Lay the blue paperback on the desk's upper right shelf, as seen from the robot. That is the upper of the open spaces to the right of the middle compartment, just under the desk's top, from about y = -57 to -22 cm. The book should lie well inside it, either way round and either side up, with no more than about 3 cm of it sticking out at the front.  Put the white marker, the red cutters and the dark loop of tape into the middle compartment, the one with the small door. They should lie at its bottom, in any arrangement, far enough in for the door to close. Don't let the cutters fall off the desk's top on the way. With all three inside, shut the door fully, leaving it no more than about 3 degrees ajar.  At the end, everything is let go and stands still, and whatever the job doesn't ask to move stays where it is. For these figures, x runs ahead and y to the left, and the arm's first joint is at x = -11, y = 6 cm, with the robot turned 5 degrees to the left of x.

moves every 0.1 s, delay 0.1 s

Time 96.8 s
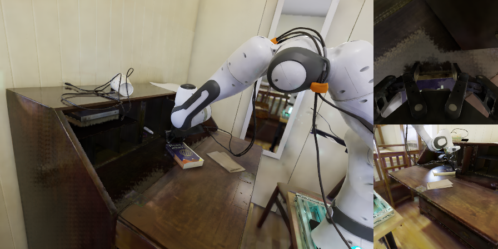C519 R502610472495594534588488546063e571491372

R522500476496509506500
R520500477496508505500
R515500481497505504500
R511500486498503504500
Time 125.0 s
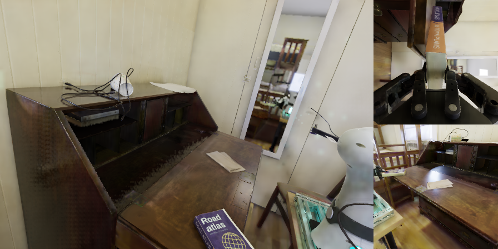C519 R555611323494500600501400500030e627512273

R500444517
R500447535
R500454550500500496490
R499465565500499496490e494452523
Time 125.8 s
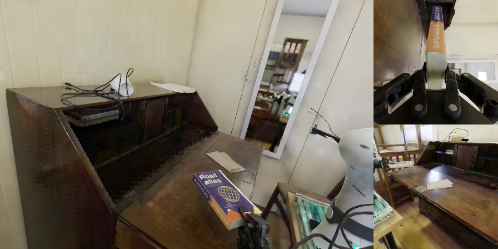C519 R552591351491499600500400499030e627494280

R496480576
R495480575
R495481574500499500490
R493481574500498501490e476485516
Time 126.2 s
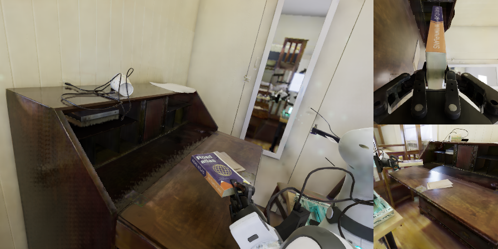C519 R550587371489499599500400499030e624490283

R492480574e473489515
R492480574
R491480574500499501490
R489479574
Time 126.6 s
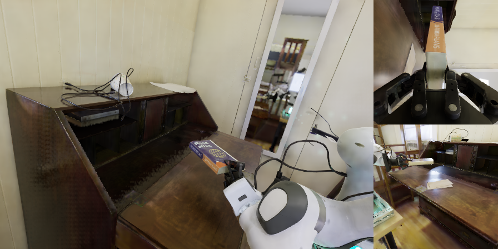C519 R549583394487500599499400500030e617488286

R487477575503498502490
R485476577504497502490
R482474578506496502490e452534501
R481473580507495502490e447540504
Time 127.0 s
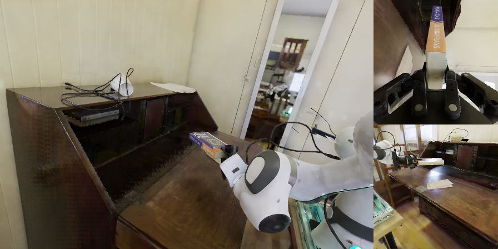C519 R549580418486505599499400504030e605490290

R480473580507494502490
R477474581507493502490
R475474582507492501490
R474476583507491501490
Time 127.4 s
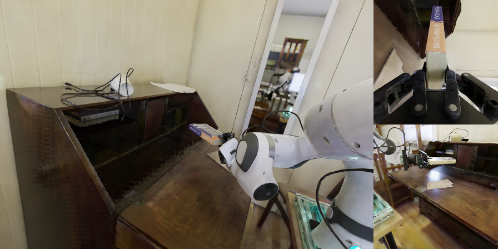C519 R550577437482504598500400504030e592496294

R473477584506490501490e440522551
R474480584505489501490e444513562
R473482584505488501490
R473483584505487501490
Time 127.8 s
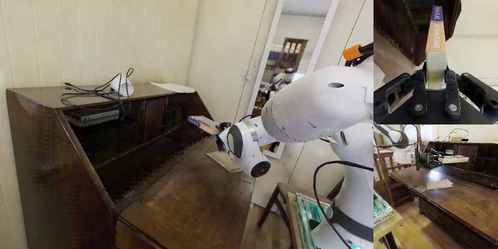C519 R549574460475503597499400503030e576501307

R472485584505486502490
R471485583505486502490e469501582
R471486584505486502490e475502584
R465486583504486502490
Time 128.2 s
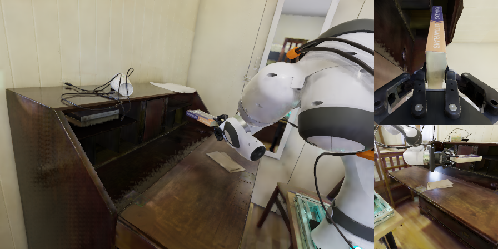C519 R548572485465502594499400502030e565503330

R460486582504485502490
R448486574504485502490
R438487568504486502490
R437491552504488501490
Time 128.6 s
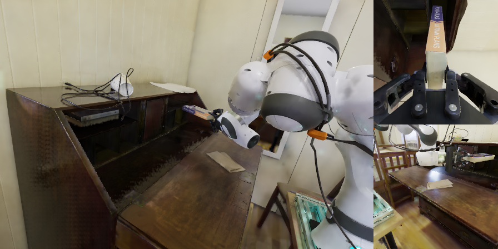C519 R543570504457501590500400502030e561504348

R439494540504489500490
R453498525503491500490
R465501515502493499490
R475501510502495499490
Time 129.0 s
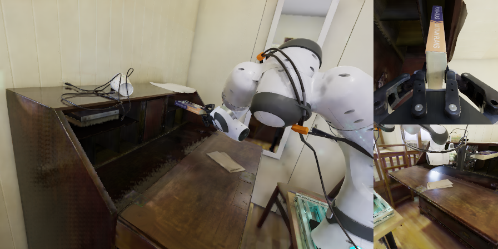C519 R531568514450499587502400500030e560506359

R480500508502496499490
R482500507502497499490
R483499507502497499490
R485499507502497499490
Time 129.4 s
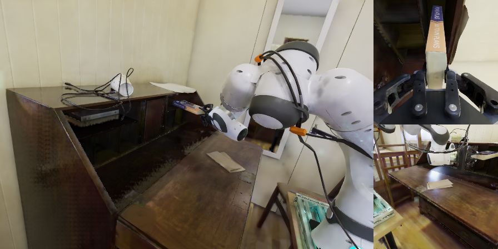C519 R529568515449499586502400500030e560507360

R489500506
R494500504
R498500501
hold
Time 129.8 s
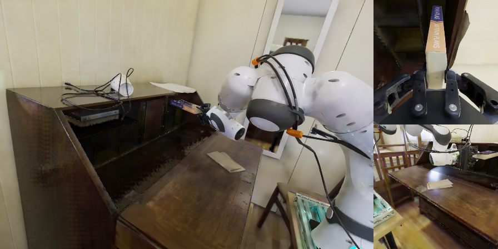C519 R526568516447498585501400498030e559509361

R501499498
R501499498
R501499498
R501499498
R501499498
R501499498
R501499498
R501499498
R489499505
R476500513499498500490
R465501521
R459502528499497499490
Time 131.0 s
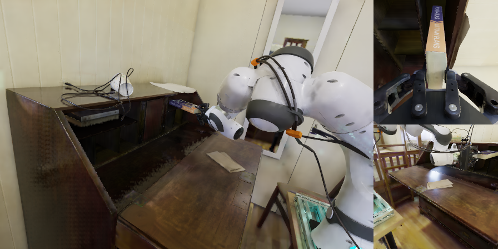C519 R523568517446498584501400499030e559510362

R458504533499498499490
R457506535499498498490
R456509535499497497490e501533536
R455511534500497496490e502536538
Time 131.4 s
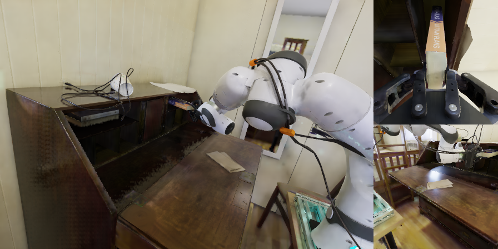C519 R512566524444499583503400500030e560512369

R461519529500497496490
R466527524499498497490
R476532518499499498490
R483533513e500538517
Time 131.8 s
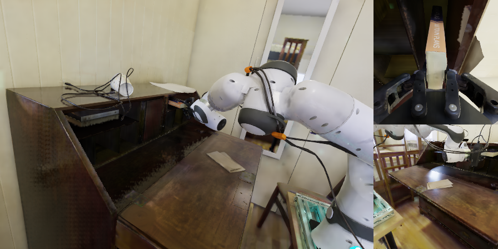C519 R502568531442500581501400500030e561519377

R490526509e499534509
R493519506
R494514504499500500522
R496510503499501500522
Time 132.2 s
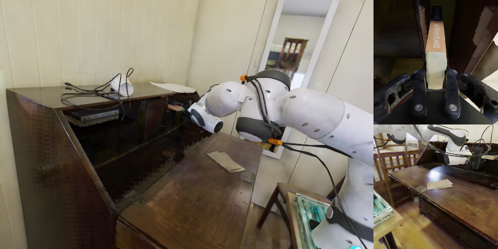C519 R499573533441501581499400500030e561525380

R497508503499501500522e498519500
R498508503500501500515e498517500
R498509501500500499506
R499510499
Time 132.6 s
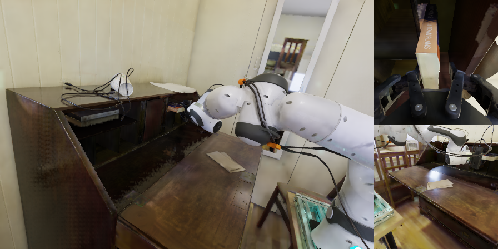C519 R498573534442500581500400500052e561528380

R501508499
R502502499
R502498499
R501497499
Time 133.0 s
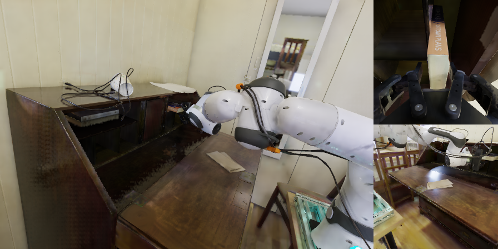C519 R498576534441501581499400501052e560530380

R501497499
R501499499
R502499499
R502499500
R502499500
R502499500
R502499500
R516499491
R529499482
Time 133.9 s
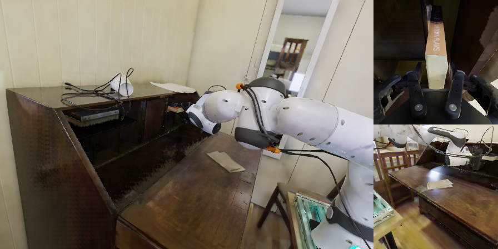C519 R499575534442501581499400501052e560530378

R533498478
R530497475
R519496480
R510496485500497500500e495499482
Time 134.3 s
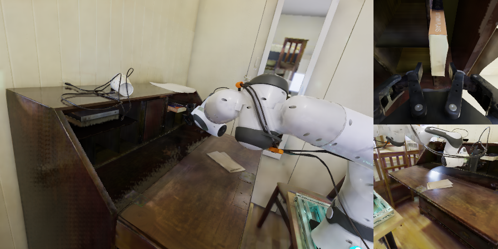C519 R507576530444501583499400501052e559528374

R503495491500496500460e497502488
R499495494501496500460
R497497496501496499460
R496499497502496499460
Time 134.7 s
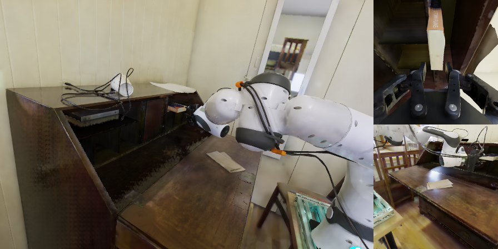C519 R510575527444501583501400502030e558527370

R490499502501496499469
R484500507501497499478
R478500512501498499487
R473500517
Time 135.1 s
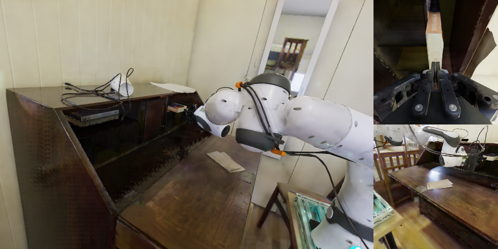C519 R508574527442501581500400501002e558527370

R471502522
R471504525
R470504526
R470504525
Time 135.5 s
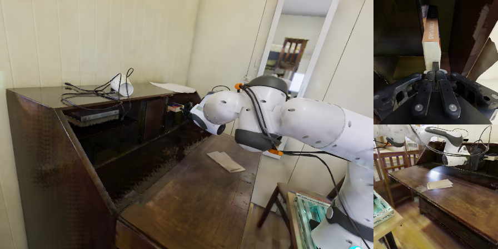C519 R501573530440500580501400501000e559529375

R477505519
R484506514
R490507510500503498500
R493507507500503498500
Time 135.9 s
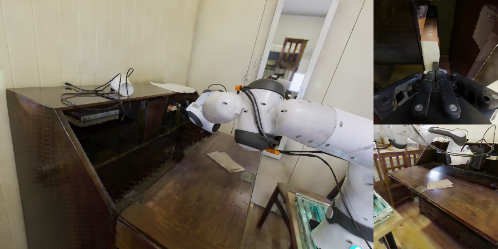C519 R496573535440501580501400501000e561532381

R495506506500503499500
R495505505
R495505504
R494503502
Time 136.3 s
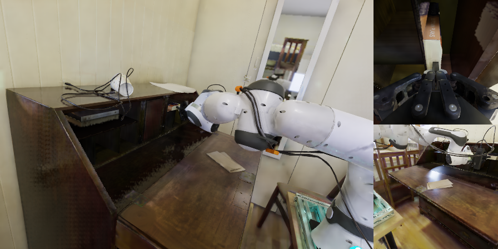C519 R496574536442501581500400501000e561532382

R495501501
R496499500
R498498499
R499499499
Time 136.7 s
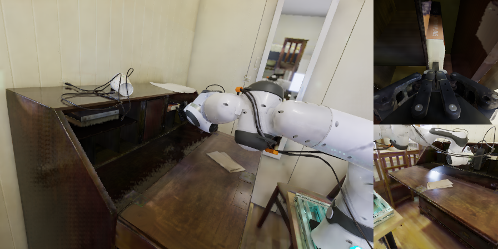C519 R495575536442501581500400501000e562533384

hold
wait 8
R517497488
R533494477
R541490465501502500540
